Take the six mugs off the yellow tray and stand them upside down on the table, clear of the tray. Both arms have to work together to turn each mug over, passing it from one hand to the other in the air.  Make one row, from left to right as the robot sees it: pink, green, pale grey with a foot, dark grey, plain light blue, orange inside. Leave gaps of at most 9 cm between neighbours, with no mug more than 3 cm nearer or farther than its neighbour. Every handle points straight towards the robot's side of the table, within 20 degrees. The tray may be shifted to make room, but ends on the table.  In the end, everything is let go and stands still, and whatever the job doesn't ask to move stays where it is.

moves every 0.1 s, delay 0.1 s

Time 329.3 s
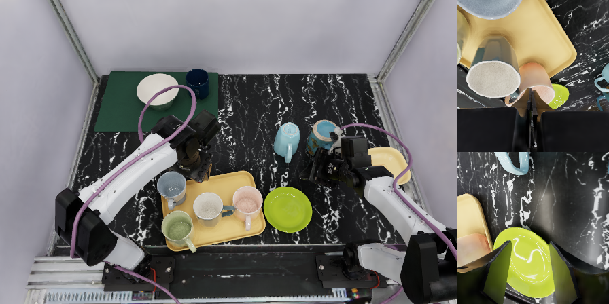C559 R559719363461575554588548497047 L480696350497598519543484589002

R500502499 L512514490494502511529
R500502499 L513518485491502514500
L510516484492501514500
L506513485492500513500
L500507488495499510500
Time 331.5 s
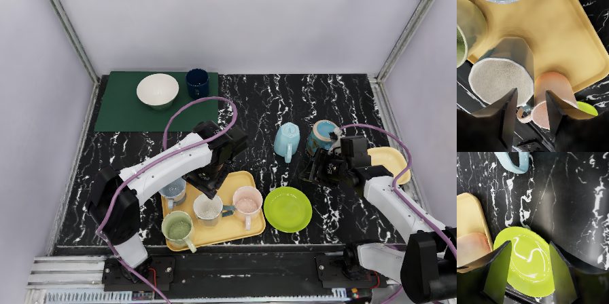C559 R559720362460575553587549497047 L485708344477597507547505588034

L506530501503500494500
L507523503503500494500
L508518503503500494500
R495496503501500503500 L507510503503500494495
R490492506501500506500 L505507501502500496495
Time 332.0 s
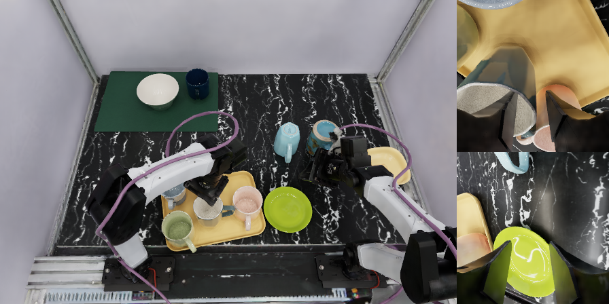C559 R559720362460575553587549497047 L486718343478597508547504588033

R482486511502500510500 L503503500501500496495
R476481515503500513500 L502502499501500497500
R470474520504500517500 L501502498500500497470
R465470522504499520500 L501502497500500497471
R461465523504498523500 L501501498500500498482
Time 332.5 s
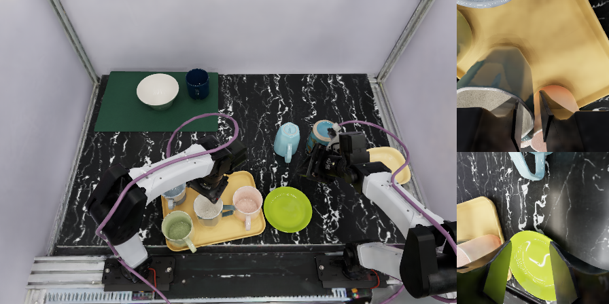C559 R554716366453571553582557497047 L486719344479597509547502588013

R460462523504498526500 L501500498500500498492
R460459520504497527500 L502500498499500498492
R461457518503496527500 L502500498499500499492
R463453517503494528500 L502495498
R464450516503493528500 L502490498
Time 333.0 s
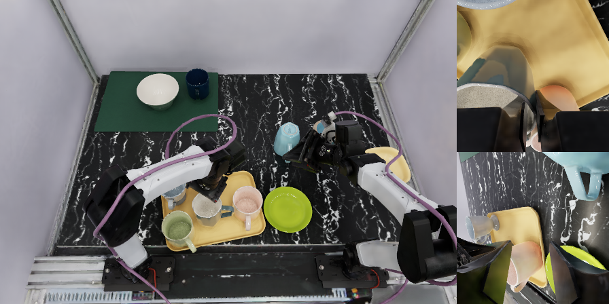C559 R543706373436556552565576499047 L486719344480597510547501588008

R465449515503493529500 L501478499
R465448513502492528500 L501467499
R466447512502491528500 L499454503501501497492
R467445511502490527500 L496448507503502494492
R470445509502490526500 L489445511506504490492
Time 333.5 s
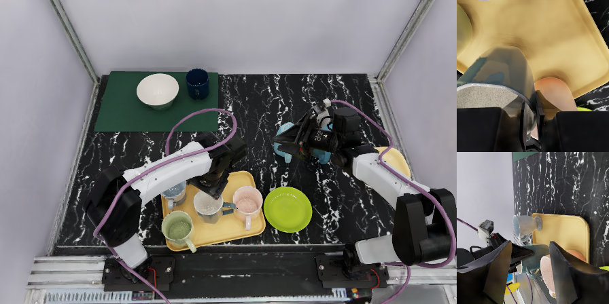C559 R532693379419534548540592502047 L488713345482598510547499588008

R472445507502490525500 L484442516508506487492
R475448505502490523500 L486442525512508482492
R478451504502490521500 L492443532516512479492
R482455502502491518500 L503450539520515476492
R484459500502492516500 L514454546524518473492
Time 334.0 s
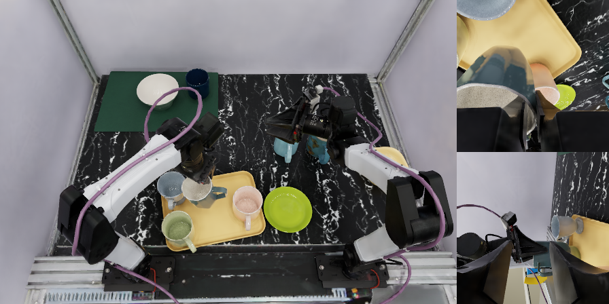C559 R524678384409512540515599503047 L481697351500598521549482585008

R486465498501493514500 L524459554527520472492
R488470498501493512500 L530465558529521472492
R491478497501495508500 L534468561531522474492
R493484497501497506500 L536467564534522473492
R495488495501498504500 L536463566536522474492
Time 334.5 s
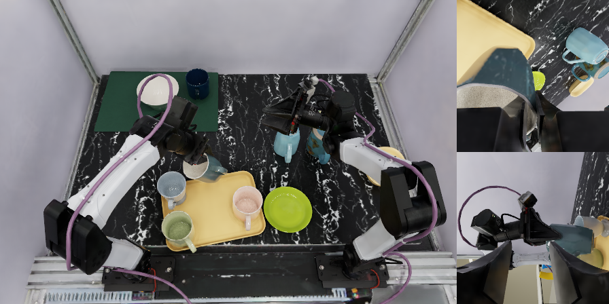C559 R521670385406501535502600504047 L484690366529587540554451568008

R495490496501498503500 L535462569538522474492
R495492496 L531460567540521475492
R495493496 L528457564541521475492
R496494497 L523450557544521476492
R498496498 L522443552546521477492
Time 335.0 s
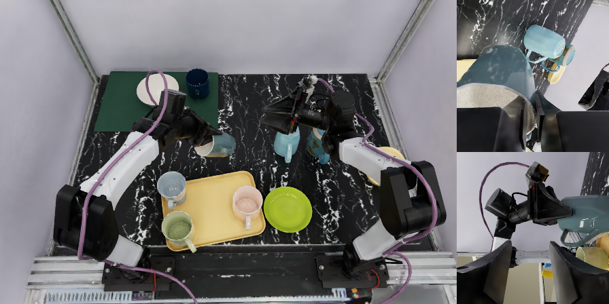C559 R520668384406499534500600504047 L491689385555564553550423541008

R500497500 L521437543548521478492
L520434535549521478492
L522432525548522479492
L522431517548522480492
L522434510545521481492
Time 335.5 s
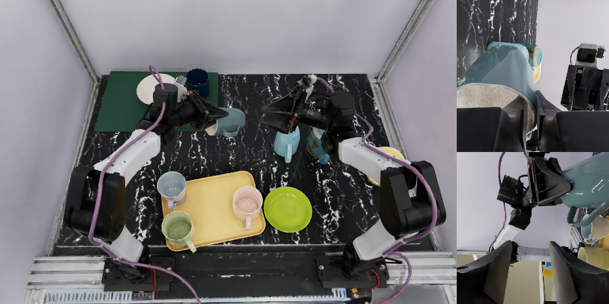C559 R520667384406498533499600504047 L496682398575532558537407503008

L519437504543519483492
L515443501538516485492
L511447499533513487492
L507453499527509489492
L503457499522506491492
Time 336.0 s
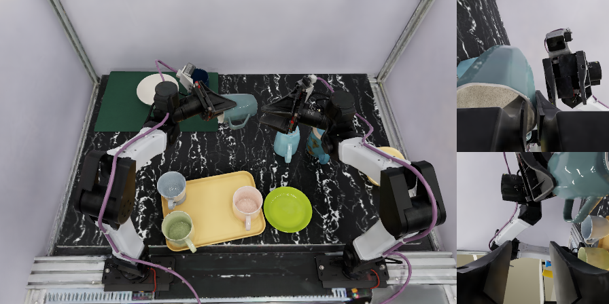C559 R520667384406498533499600505047 L502674400587506549522407472008

L501460500519503493492
L500464501517502494492
L500466502516501495492
L500467502515501495492
L500469503514501495492
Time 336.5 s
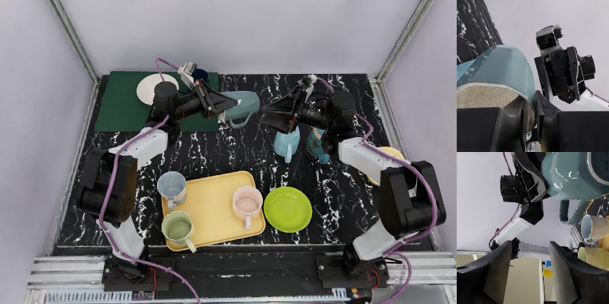C559 R520667384406498533499600505047 L503671399589500546519408465008

L499471503513500495492
L499475503512500496492
L498483503509499497492
L498491503505499499492
L498498503
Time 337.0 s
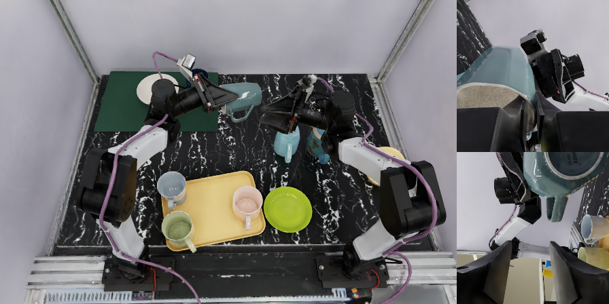C559 R520667384406498533499600504047 L503664399589492544514412455008

L499501503
L500503502
L500503501
L500503501
L500502501
L500502501
L500503501
L500502501
L500502501
L500502501
hold
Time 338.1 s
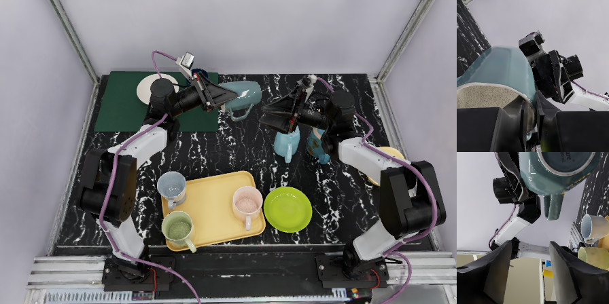C559 R520667384406498533499600504047 L503663400589491544514412454008

hold
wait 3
R497507502501501500500
R495515504502502501500
R486521508502503502500
R476527512502503502500
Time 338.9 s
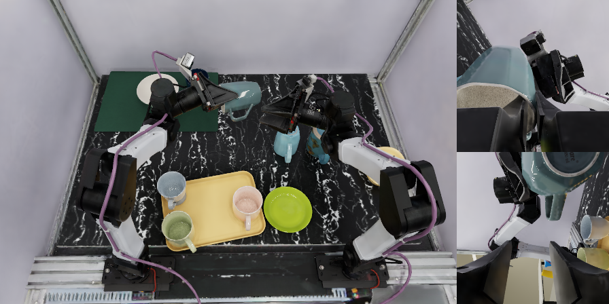C559 R519667385406497533499600506047 L503664400589492545515412454008

R468525513500502502500
R467517513
R472505513501503502500
R477495513503504502500
R486494509503504502495
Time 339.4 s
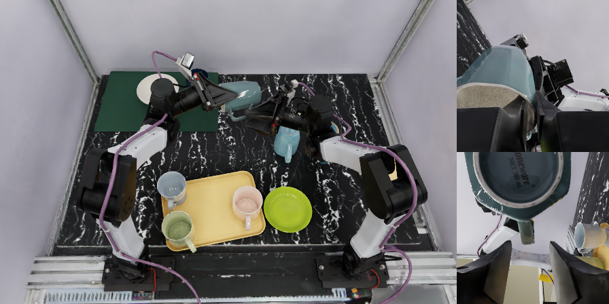C559 R508675388405497532499600505047 L503664400589492545515412454008

R493498506502503501495
R497502505
R498503504
R498503504
R498503504
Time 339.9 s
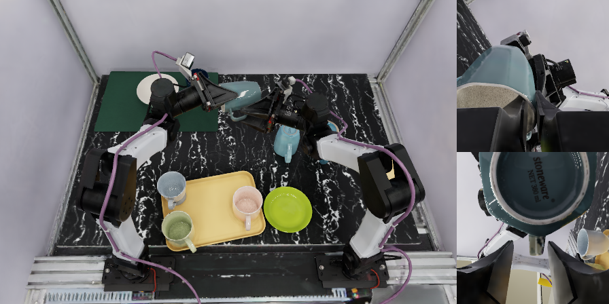C559 R506673389406496534498600507043 L503664400589492545515412454008

R498503503
R498501501
R498498500501500501460
R499498499501500501460
R499499499501500500470
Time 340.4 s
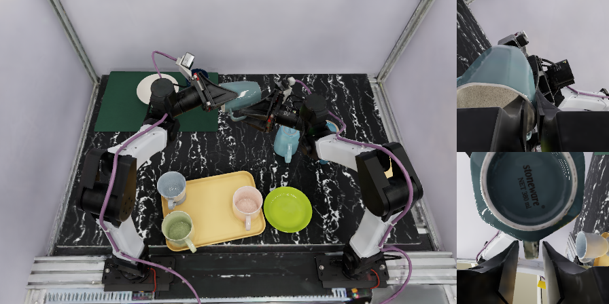C559 R506674390407496535498600507022 L503664400589491545515412454008

R500499499500500500486
R500499499500500500486
R500499499500500500486
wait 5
L500501499500500500527
L500501499500500500527
L500501499500500500525
R501496499 L500505499
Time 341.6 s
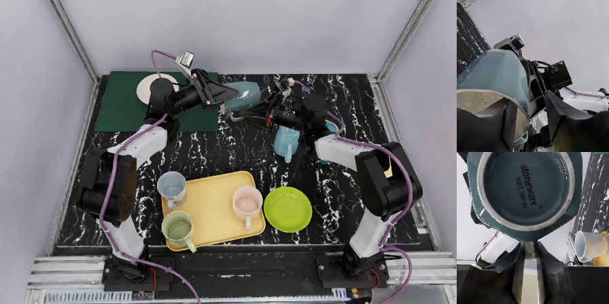C559 R505675390407497536499600505015 L503662400589490545514413452033

R501496499 L500506499497500501500
R501496499 L500506499497500501500
R501496499 L500506499
R501496499 L491506497
R501496499 L482506495
R505500500502500498490 L468508492497499503500
R509504501503501496490 L457510487497499505500
R509512501503503490490 L460514483497498511500
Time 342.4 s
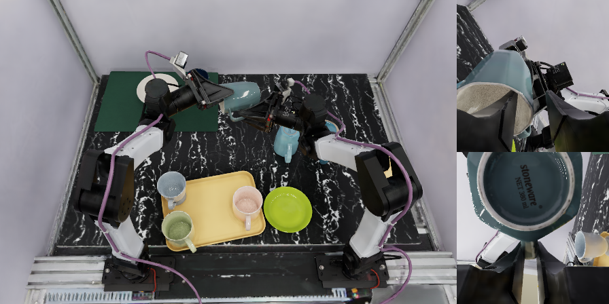C559 R505675390407497536499600506015 L497663401587490548516413453034

R508518501503505485490 L467520480496498516500
R507524501502507479490 L479531477494498521500
R505525500503508474490 L484543475491497525500
R506527499504509469490 L487554473489496529500
R504528498504509465490 L488560471487494532500
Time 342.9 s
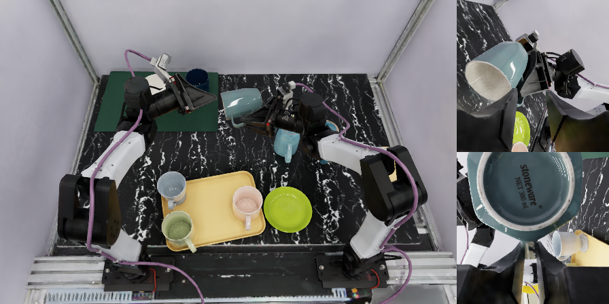C559 R507685391410515541519598505015 L487664395584505553535419453034

R505526497505508462490 L489562467487494535500
R508523497506507461490 L489562463487495537500
R513522497506507459490 L487559458488496539500
R516522498506507458490 L482556457489496541500
R519522497505507457490 L476550456489497542500
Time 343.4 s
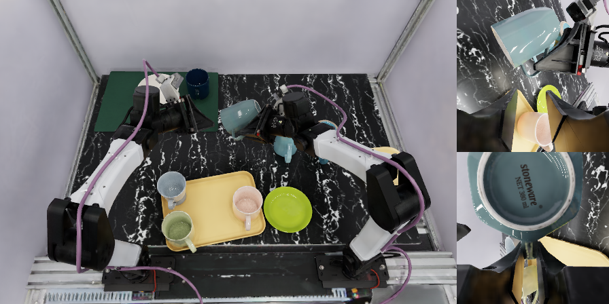C559 R508699389429551549560580505015 L484681384570542557568435465034

R520523497504506457490 L472546455490498543500
R523526497503506457490 L467541455490498543500
R525532497501506456490 L464540453489499543500
R528539497499506456490 L461536453489499542500
R530540496498506456490 L459532454489499542500
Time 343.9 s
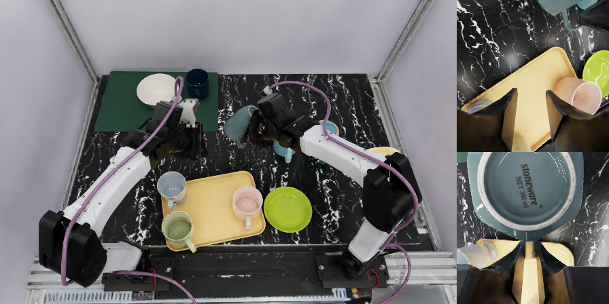C559 R510706387460573555589544506015 L478695369541575551591471470034

R530538496499506460490 L461527458490499538500
R529535498501505465490 L462523461491499535500
R525530500502505474490 L466517469493499529500
R522527502502504481490 L470515474494499525500
R518517504502504487490 L477512481495498518500
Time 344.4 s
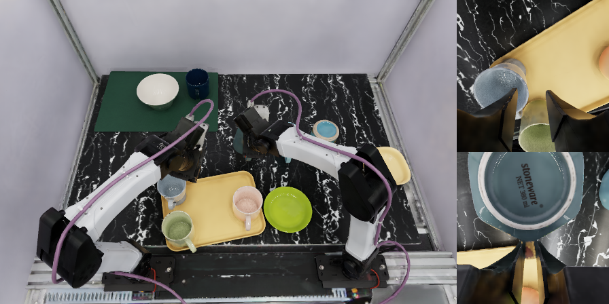C559 R515720384490583555599509505015 L469703356510589544595505468034

R515511503501504490490 L483510486495498513500
R513508501501503491490 L487509489495498508500
R512508500500503492490 L490509490495498506500
R512507500500503493490 L492509491495498505500
R511507499500503493490 L493509491495498504500
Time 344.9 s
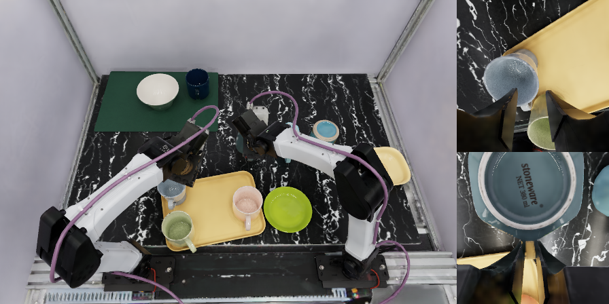C559 R517722385494582557600505504015 L466703354501590544594514468034

R511506499499502494490 L494508492495499504500
R509505498499502495490 L496507493496499503500
R506503497499501496490 L497506495497499502500
R504501498 L499504497
R502500498 L499502498
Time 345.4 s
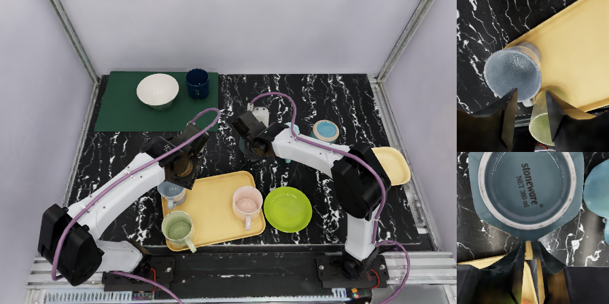C559 R519723386500582557600499502015 L464705352497592540593517468034

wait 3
R498499501
R498499501
R498499501
R498499501
R499499501
R499499501
R498504501 L501509503
R498509501 L502517505
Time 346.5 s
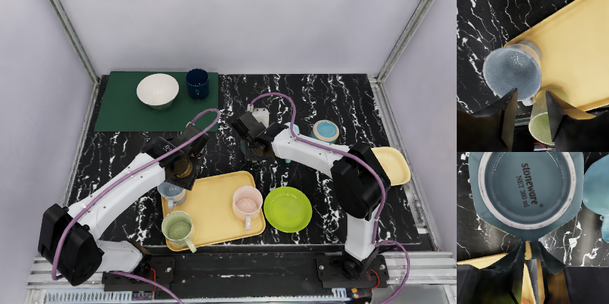C559 R520724385501582557600498502015 L464705352497592539594517469034

R498515501 L503528506
R498520502500500502490 L504533508
R499521500 L505531509503500498500
R500521499 L506527510504500497500
R500515499 L508520511504501496500
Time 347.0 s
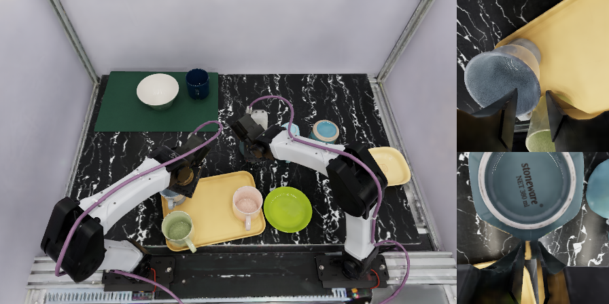C559 R519727386501582557600498502015 L463717350494593536593518468034

R500512498 L507516511504501496500
R502511497 L507508511504501497494
R502511496 L507503509504501497494
R503511495 L506499508503501497495
R503511495 L504499506502500498500
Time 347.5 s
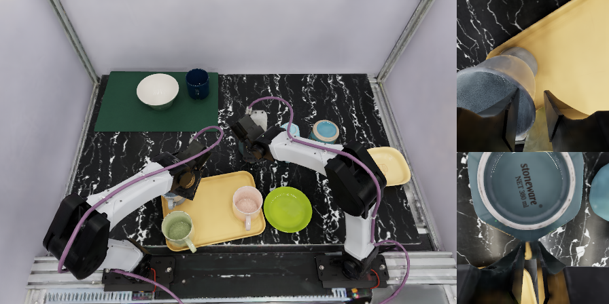C559 R518728387500581558600499501015 L464722351496592538593517469029

R503511495 L503499505
R504510494497500500490 L503499504
R504509493496500499534 L503499504
R504509493496500499534 L502499503
R504508492496500499531 L502499503
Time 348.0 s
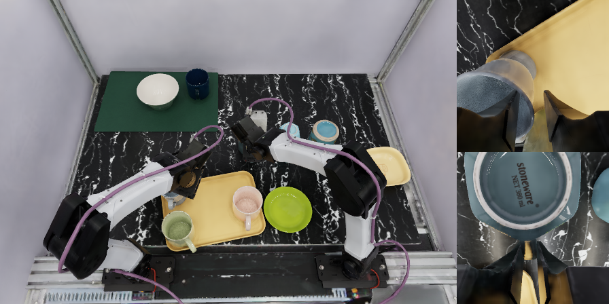C559 R518729387499580560600500501031 L464722352496592539594517469029

R503506494496500499500 L501499502
R502503496497500499500
R502502497
R501502498
R500493495 L501499501501501499471
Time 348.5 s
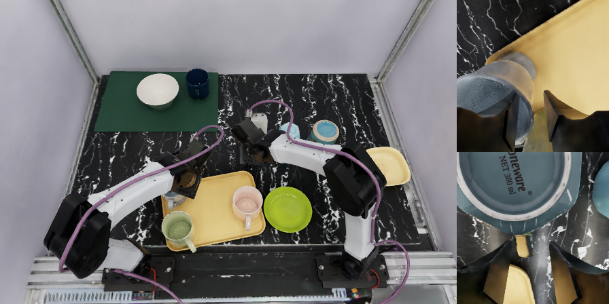C559 R519731385499582557600499502047 L465723353497592539594517469029

R500485492 L501499501501501499471
R499471486 L501499501500500499482
R497458481 L500499500500500499492
R491444478503500507500 L501499500500500499492
R488433479504500512500 L501499500500500499492
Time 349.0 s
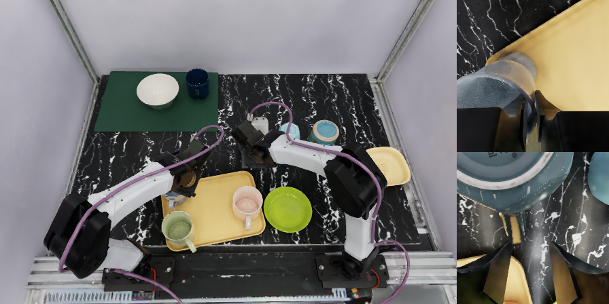C559 R521730380503585553600496502047 L465723353497592539593517468008

R483436486504501521500 L501494500
R479443491502501528500 L501489500
R476452496500500533500 L501477500
R475459498498499537500 L501465500
R476462504498498540500 L506452510504498493492
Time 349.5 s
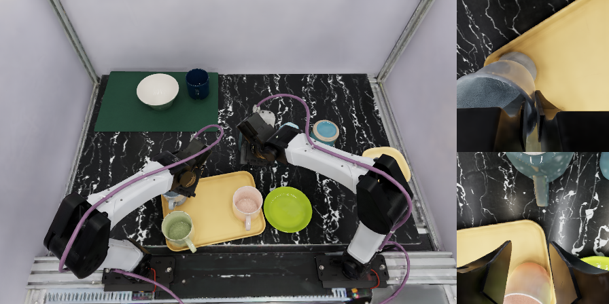C559 R516713375483583552598519501047 L465721352497593538593516468008

R474459506499497543500 L510446518506496487492
R472453509502495546500 L514448526508494478492
R471447511503495548500 L519451532509493472492
R472441513504494549500 L525454536510493467492
R474437514505493549500 L531453542511493463492
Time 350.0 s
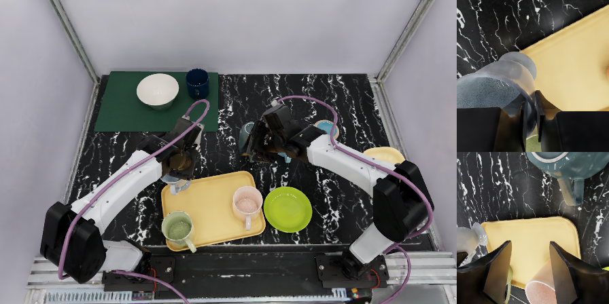C559 R512707377450573546581559495047 L467707360511590543597499475008

R477432513506492549500 L537447548514494460492
R482429510506490549500 L539443552515494458492
R486425508507489548500 L540440555516495457492
R491424507507488546500 L539439556515495456492
R494430504507488541500 L538437557515496455492
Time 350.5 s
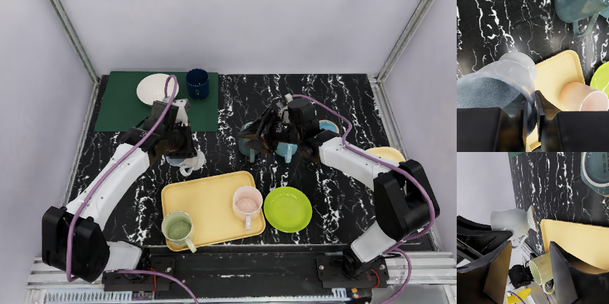C559 R508693383420541544541591492047 L473697374538575554592464485008

R497439502506488535500 L537433556516497454492
R499451498505489528500 L536428554517499454492
R501457496505490523500 L535425550518501454492
R501467494506492516500 L534426543516503456492
R501475494507494510500 L533427536515504457492
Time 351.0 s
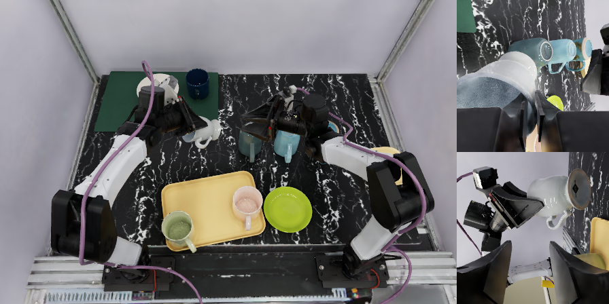C559 R507678386408510537508599492047 L481685393560547565569429489008

R500483494506496506500 L532432525514506461492
R500488495506497504500 L531435517513507464492
R501491496505498503500 L527442508512507470492
R501492497505499502500 L524450502511507474492
R501494498504499502500 L519460497510506481492
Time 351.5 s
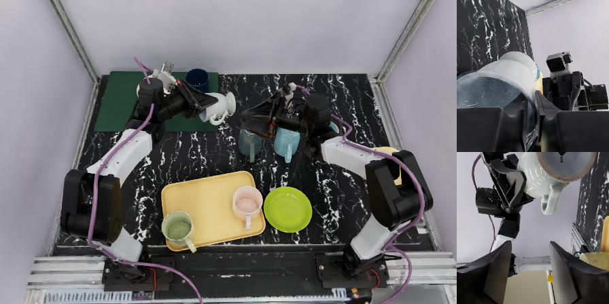C559 R507674385406503534502600494047 L488673403571518568539409484008

R501496499503500501500 L514467495509505487492
R501497499 L512472493508505491492
L511475493508505493492
L510477493508504494492
L509479494507504495492
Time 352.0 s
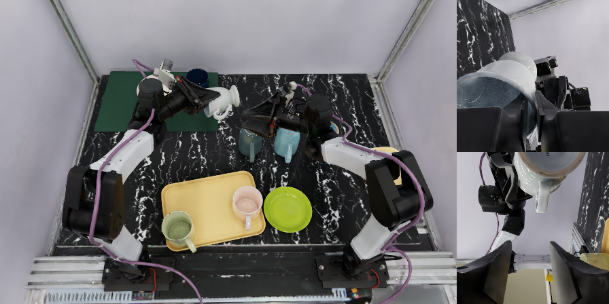C559 R507673385406501533500600497047 L490669404573510567530406481008

L508481494507504496492
L505484496506503497492
L502487499505501498492
L500491500504500499492
L499494501
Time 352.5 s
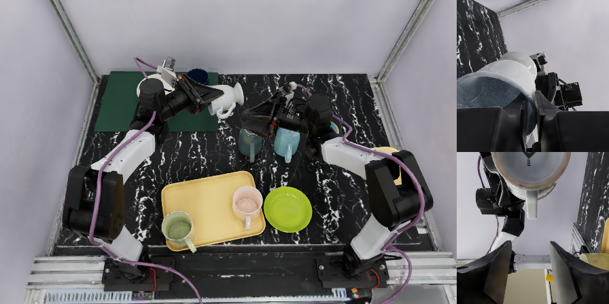C559 R507673385406501533500600497047 L492665403576504564525406476008

L499496501
L499498501
hold
hold
hold
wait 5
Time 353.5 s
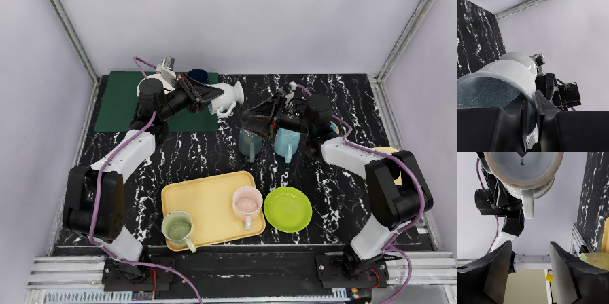C559 R507674385406502533501600497047 L492664403576503564525407475008

hold
R490497505501499501500
R480496511
R470495516
R461496521 L500498500
R462502520500500501500 L500498500
R468506518 L500497500
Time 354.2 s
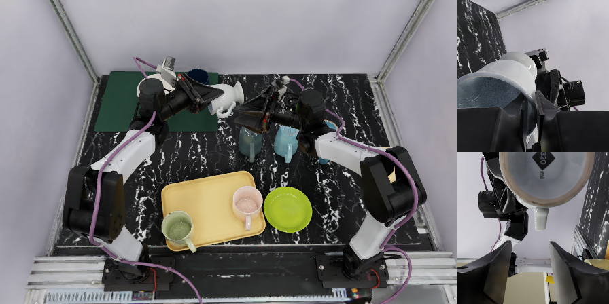C559 R501670387405499531499600500047 L492665403576504564525406475008

R480507514498502500495 L499497501
R488504512499502500495 L499497501
R492502509 L500498500
R492502508
R492502508
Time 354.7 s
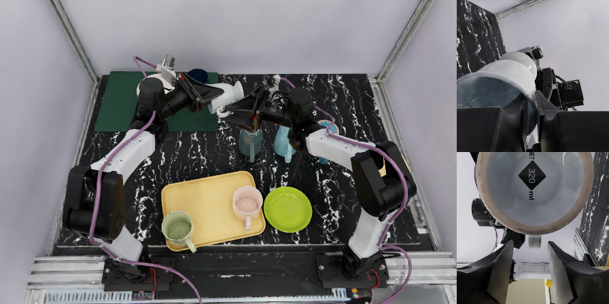C559 R496672389405500532500600499043 L492664403576503564525407475008

R492502507
R493502506
R496503503
R498502501499500500460
R500500500499500500460
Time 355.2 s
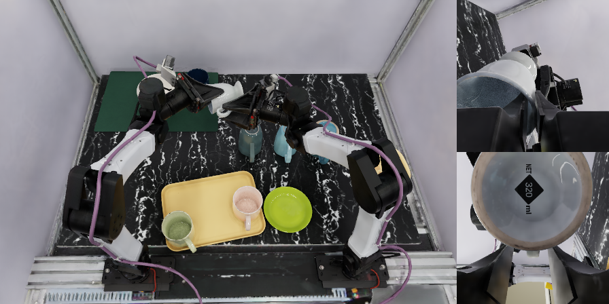C559 R494672391405500533500600499036 L492664403576503564525407475008

R500499500500500500471
R500498500499500501487
R500498500499500501487
R500498500499500501487
hold
R500498500
R500498500
R500498500
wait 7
L500501500500500500527
L500501500500500500527
L500501500500500500524
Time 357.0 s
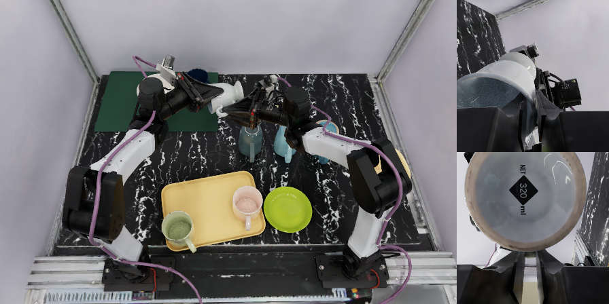C559 R494673391405501533499600495013 L492663403576502565525407473021

R501496500505500499490 L500508501497500500500
R501497500506500499490 L500509501496500500500
R501497500506500499490 L500509501496500500500
R501497500506500499490 L500509501496500500500
R501497500506500499490 L492509499497499500500
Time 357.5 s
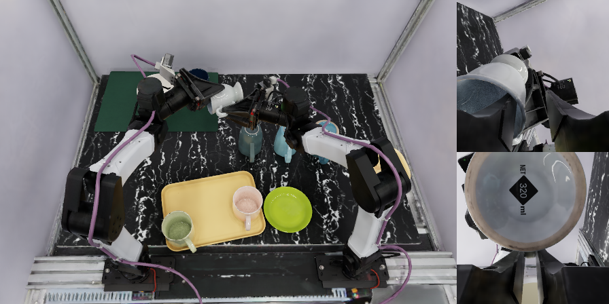C559 R494673391406501533499600494013 L492661402576501565525407472034

R501497499505500500490 L484508497497500500500
R503500500504500497490 L471508493496499500500
R506504502503501495490 L459506490496499499500
R503510502502502490490 L446506492492496495500
R499514502502503486490 L441507494488493491500
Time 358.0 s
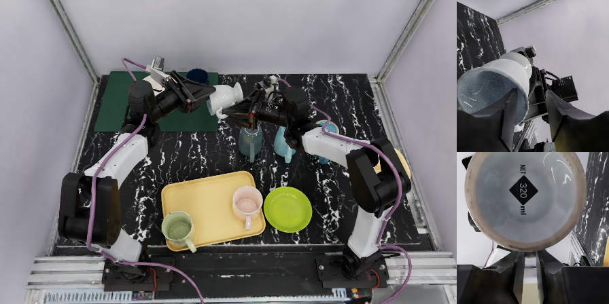C559 R494676391406504533503600498013 L484662401574501567525407473034

R495517502503505479490 L439511498483491486500
R492519502504506475490 L439514500481489483500
R489522498505506470490 L446514501481489482500
R488525493505505467490 L452512501483490482500
R491528492504505463490 L463509499486492484500
